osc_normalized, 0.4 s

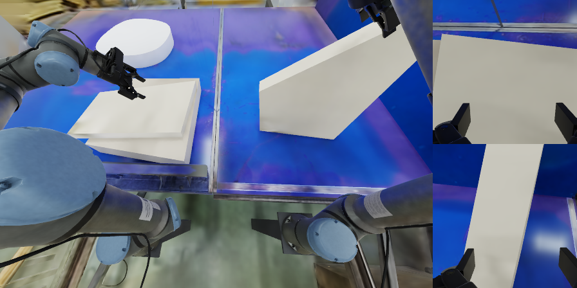R 526 -443 557, 7 -77 -63, -99 -10 2, 87. L 599 340 313, 25 -51 -82, -97 -12 -22, 87. Camera 70 1 749, 47 2 -88, -1 -100 -3

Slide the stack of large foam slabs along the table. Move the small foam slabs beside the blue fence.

[0.187, -0.011, -0.056, 0.065, -0.022, -0.335, -1.00, 0.177, 0.712, -0.120, 0.228, 0.036, -0.125, -1.00]
